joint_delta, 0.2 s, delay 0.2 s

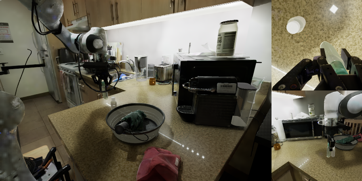R joints 34 3 -9 -124 2 127 -11, 489 236 131, -2 2 -100, -59 80 2, 35. Camera 98 -512 400, 62 71 -33, 74 -67 -4

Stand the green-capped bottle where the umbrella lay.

R530422538417470512598465
